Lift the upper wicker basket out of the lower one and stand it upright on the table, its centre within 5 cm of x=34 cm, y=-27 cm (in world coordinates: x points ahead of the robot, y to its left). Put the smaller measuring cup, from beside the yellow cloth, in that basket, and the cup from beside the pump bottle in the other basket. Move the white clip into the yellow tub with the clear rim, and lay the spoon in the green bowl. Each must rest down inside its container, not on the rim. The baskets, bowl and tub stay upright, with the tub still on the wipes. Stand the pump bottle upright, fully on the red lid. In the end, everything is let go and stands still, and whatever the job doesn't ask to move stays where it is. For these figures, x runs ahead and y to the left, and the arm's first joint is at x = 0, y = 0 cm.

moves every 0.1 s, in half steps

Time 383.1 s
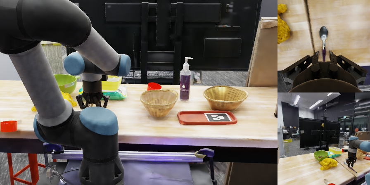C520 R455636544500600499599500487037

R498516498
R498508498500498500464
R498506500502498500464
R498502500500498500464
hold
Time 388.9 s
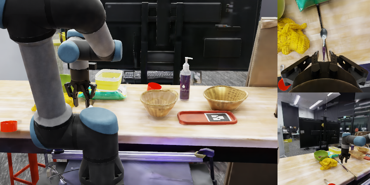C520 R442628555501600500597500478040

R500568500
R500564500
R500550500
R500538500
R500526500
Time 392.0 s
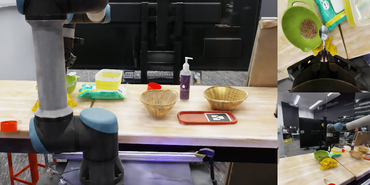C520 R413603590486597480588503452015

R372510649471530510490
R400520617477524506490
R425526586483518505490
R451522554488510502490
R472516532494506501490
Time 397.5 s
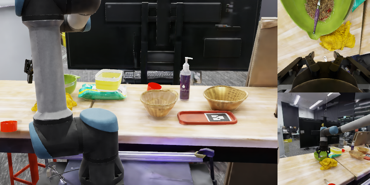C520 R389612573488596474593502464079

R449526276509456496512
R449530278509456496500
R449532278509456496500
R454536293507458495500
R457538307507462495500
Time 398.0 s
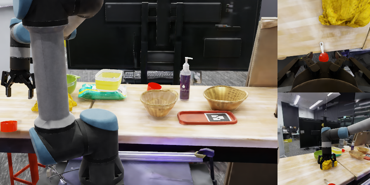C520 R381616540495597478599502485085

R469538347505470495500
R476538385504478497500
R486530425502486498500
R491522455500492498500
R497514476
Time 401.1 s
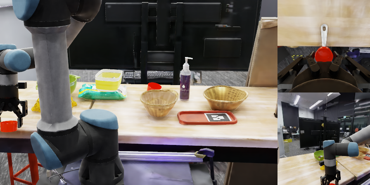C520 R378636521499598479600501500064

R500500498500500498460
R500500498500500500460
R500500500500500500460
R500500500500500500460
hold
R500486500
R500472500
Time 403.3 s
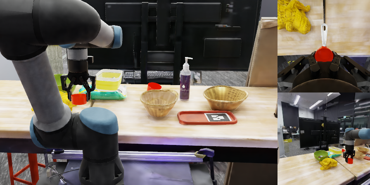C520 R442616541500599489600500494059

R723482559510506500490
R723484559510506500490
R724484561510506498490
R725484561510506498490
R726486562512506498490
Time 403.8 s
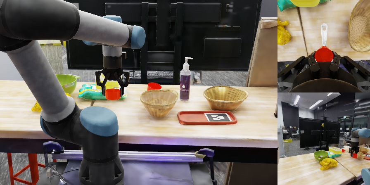C520 R478613551499600494600500491059

R726490562512506498490
R726494564512506498490
R713502559510504498490
R698510556510504498490
R655518544508504498490
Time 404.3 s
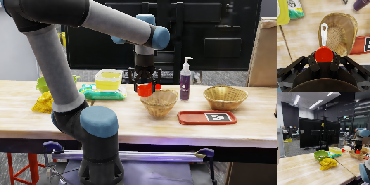C520 R510614560500600499599500489059

R616526533506502499490
R575520520
R545514512
R526506507
R515502503
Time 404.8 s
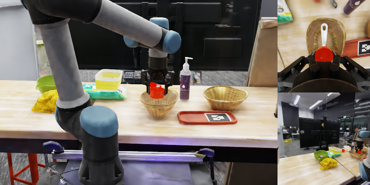C520 R521617563500600501599500488059

R509498502
R507498503
R504496501
hold
hold
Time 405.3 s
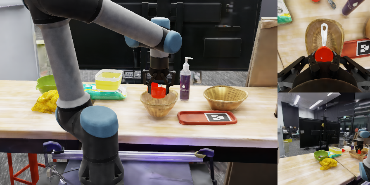C520 R522617564500600502599500488059

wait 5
R498512498
R498526500
R498558500
R498588500
R498598498
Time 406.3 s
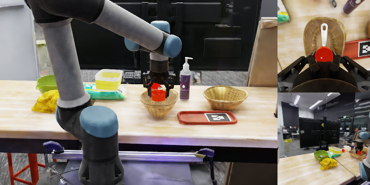C520 R522621564500600502599500488059

R498600498
R498586498
R498572498
R498554498
R498540498
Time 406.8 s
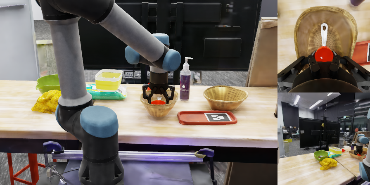C520 R522633564500600502599500488059

R498528498
R498520498
R498514498500500502514
R498510498500500502511
R498508498500500502511
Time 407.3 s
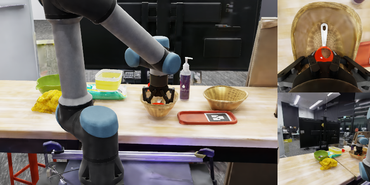C520 R522635564500600502599500488061

R498506498498500500511
R498506498498500500507
R498504498
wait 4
R500488498
R500474498
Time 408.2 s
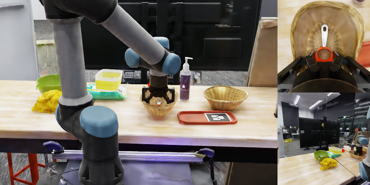C520 R522636563500600501599500488069

R500436498
R502400500
R513356514502490500500
R524326528502480498500
R543310553502460498500
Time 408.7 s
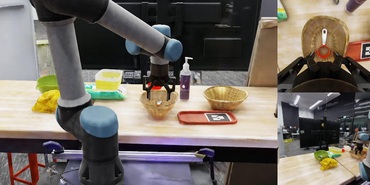C520 R523621564499600501600501491069

R557306573502444498500
R573312594502428498490
R584322610500416498490
R595334622500406498490
R601342631500400498490
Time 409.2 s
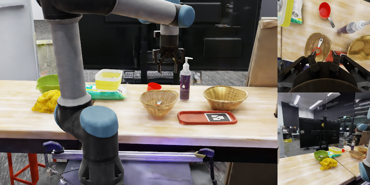C520 R534595578499600501596500528060

R606352636500394498500
R608358640500392498500
R606388636500394500500
R601416633500398500500
R584474610500414500500
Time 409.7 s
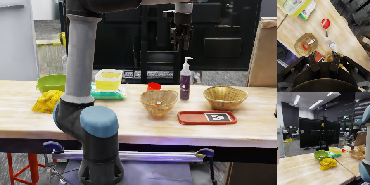C520 R550577599499600500568500574059

R566522589500432500500
R544548559500454500500
R528556537500472500500
R514542522502484498500
R509526513502492498500
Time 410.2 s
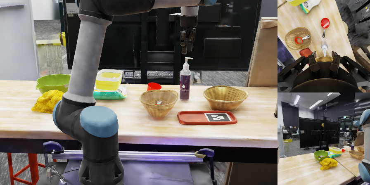C520 R556582607499600500548501588059

R503514506
R503506504
hold
hold
hold
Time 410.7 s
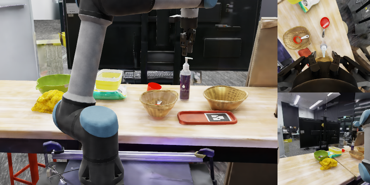C520 R557583608500600500547500588059

hold
R500514500500496500500
R498530498500492500500
R498556498500490500500
R497578496500488500500
R498578498500492500500
R500574498500494500500
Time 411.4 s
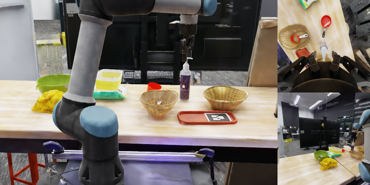C520 R556592608500600500543500590059

R500558498
R500544498
R500528498
R500516498
R500508500498500502460
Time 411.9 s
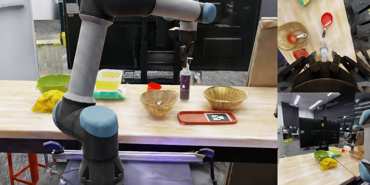C520 R556598608500600500542500591059

R500504500498500502460
R500502500498500500460
hold
R502498500500500500460
R500496500502500500471
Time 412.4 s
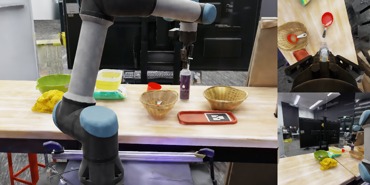C520 R556599608500600499542501591026

R500496500502500500474
R500498500502500500474
R500484500500500500474
R500470500
R502446489
R502424479
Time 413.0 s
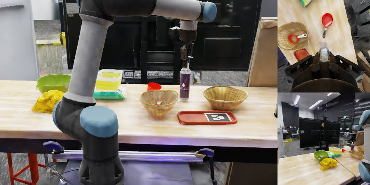C520 R556596607499600499542501591026

R508424433502498500490
R512432392502496500490
R515448344502492500490
R517466311500492500490
R516480289500490500490
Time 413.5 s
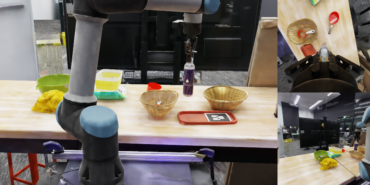C520 R558587594499600500540500592026

R517488279500490500490
R514498288500490498490
R512506300500490498490
R509516344500492498490
R506522381
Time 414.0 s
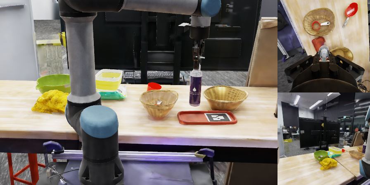C520 R561587561499600500535500594026

R504520424
R502514457
R502508477
R500504488
R501502494
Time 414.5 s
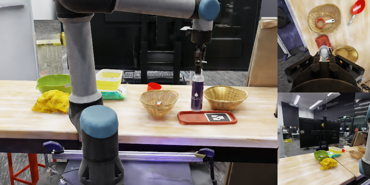C520 R561589554500600500534500594026

R499500496
hold
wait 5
R500514500
R502528500
R502540500
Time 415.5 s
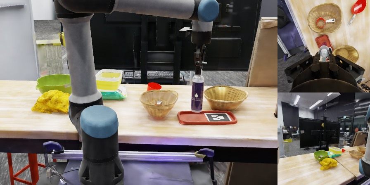C520 R561590553500600500534500594026

R502548500
R500544500
R500538500
R500528500
R500518502
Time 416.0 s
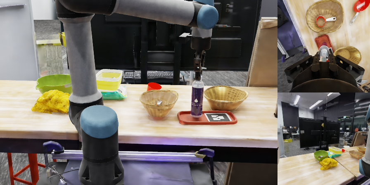C520 R561595553500600500534500594026

R500512502500500502529
R500508502500500502529
R500506500500500502529
R500506500500500502529
R500506500500500500521
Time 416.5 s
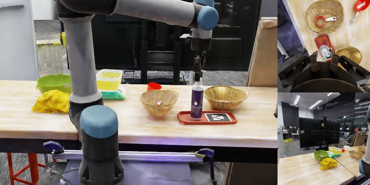C520 R561596553500600500534500594052

R500504500500500500506
hold
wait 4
R500486500
R500472500
R500436500
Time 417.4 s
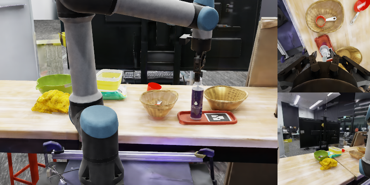C520 R561596553500600500534500594055

R500402500
R498390509
R493390516500502500500
R475424550503506504500
R457456582505510505500
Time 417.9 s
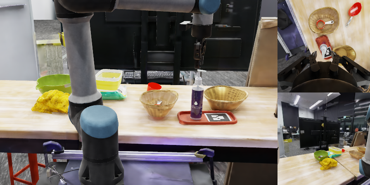C520 R560583556499600500535500594055

R436500622505514507530
R421536652508518509530
R412564670508518511530
R406582679509520513529
R405592681509520513515
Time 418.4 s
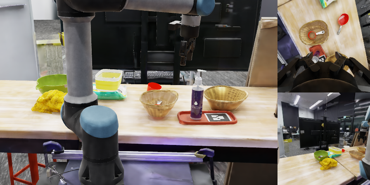C520 R549588577494600504543499590085

R403600684507520513500
R403606682507520513500
R403608682507520513500
R403610682507520513500
R405612681507520513500
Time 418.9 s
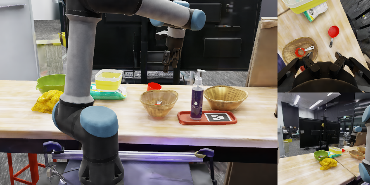C520 R535604604488599508552499585085

R412608668507518513500
R418604656504518511500
R436588620504514509500
R452572591503510507500
R471548559503506504500
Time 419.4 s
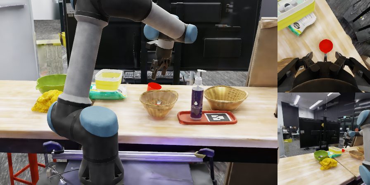C520 R524619625483598512559500581085

R482528534
R492514520
R496506511
R497500507
R499498506
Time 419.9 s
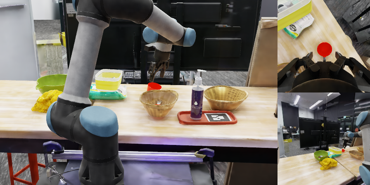C520 R523622627483598512560500580085

R499498504
R499498504
hold
hold
hold
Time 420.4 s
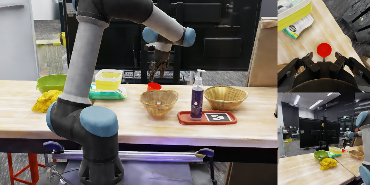C520 R523622628483598513560500580085

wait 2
R498516500
R496530503498502500500
R491558508
R486580511
R485582509
R485578507
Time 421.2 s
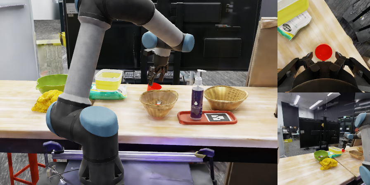C520 R522629630483598513560500580085

R489562504
R492548502
R494532499
R496520499
R497514496500502500460
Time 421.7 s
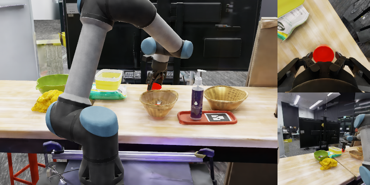C520 R521636631483598513560500580085

R497508496500502500460
R497506496500502500460
R497506496
R497504496500500500460
R500502498500500500460
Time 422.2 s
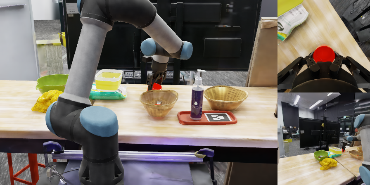C520 R520636631484598513561500579069

R500502498498500500460
hold
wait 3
R500488498
R500476498
R507444495498504502490
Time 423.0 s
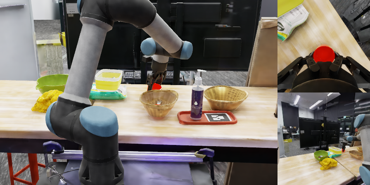C520 R520636630483598512561501579069

R517414493498510500490
R558400473492534502490
R597394455486560503490
R640408434480586504490
R670422418476604503490
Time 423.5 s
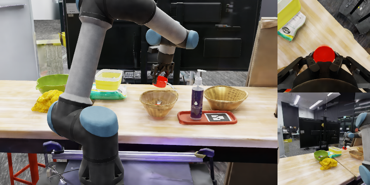C520 R530624625484598510576506564069

R688438409474618503490
R699448403474624501490
R705454400475628499490
R707458399475628499490
R708462397475630497490
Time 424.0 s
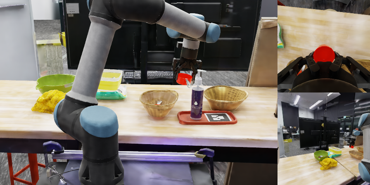C520 R558617612488599505599511505069

R708466397477630496490
R708472397477630494490
R708478397478632494490
R695492401480622492490
R680504408484614491490
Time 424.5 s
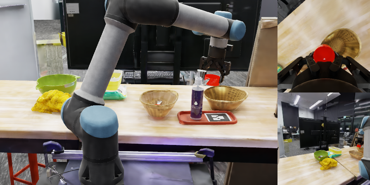C520 R589614597493600500580506441069

R639516428488588492490
R602526448491564496490
R565522467495540497490
R539514480498522498490
R522506490498510498490
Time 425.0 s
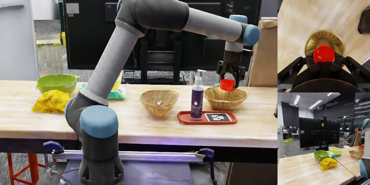C520 R603617590495600497557501418069

R513502493
R509498496
R506498499
R506496499
R504496499
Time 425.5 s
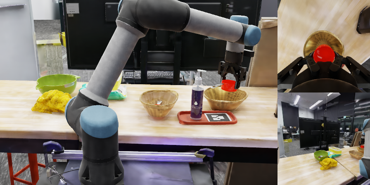C520 R604617589495600497556500417069

hold
hold
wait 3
R498514500
R498524500
R498554500
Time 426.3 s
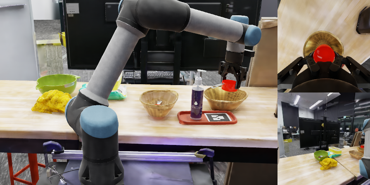C520 R604618589495600497556500417069

R498580500
R498590500
R498594500
R498580500
R498566500
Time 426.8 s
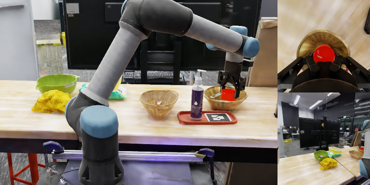C520 R605629589495600497556500417069

R498550500
R496536501
R496524499
R496516499
R498512500500500500514
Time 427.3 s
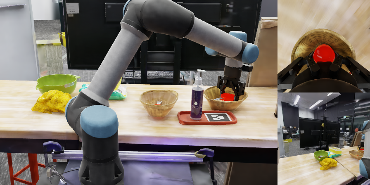C520 R604634589495600497556500417069

R498508500500500500512
R498506500500500500512
R498506500500500500512
R498506500500500500508
R498504500
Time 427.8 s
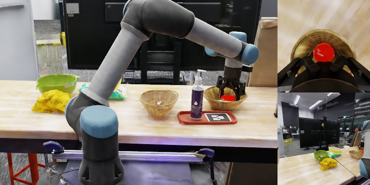C520 R604635589495600497556500417081

R498504500
hold
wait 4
R500486500
R500476500
R502442502
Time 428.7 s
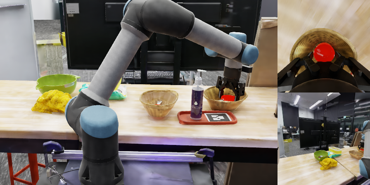C520 R604635589495600496556500417081

R502410502
R505366503
R504332501
R502322502
R502324502
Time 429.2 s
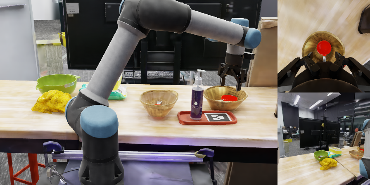C520 R604618589495600496556500417081

R500354500
R500382500
R500418500
R500446500
R500464500
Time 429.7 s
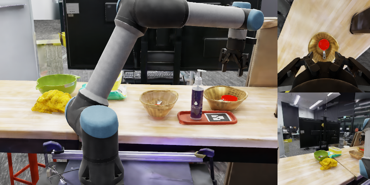C520 R605603589495600496556500417081

R500476500
R500482500
R500484500
R500486500
R500490500
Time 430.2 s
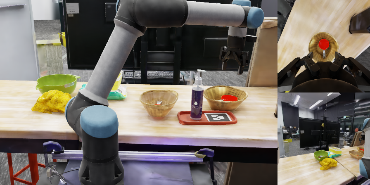C520 R605601589495600496556500417081

R500494500
hold
hold
hold
hold
